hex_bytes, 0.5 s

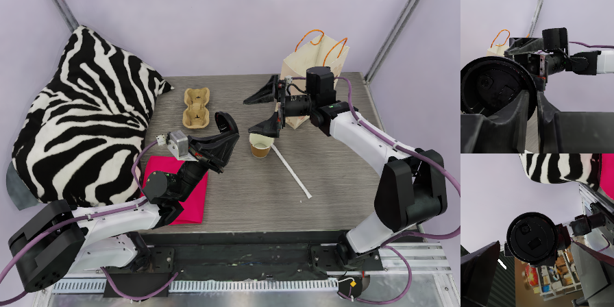R 43 559 437, -97 19 12, 15 94 -29, 87. L -11 531 354, 60 -46 66, 57 -33 -75, 10. Camera 856, -2 87 50, 100 3 0

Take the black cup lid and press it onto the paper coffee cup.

6C57B292E7FE7F88080007FA7F68008048047F8F61
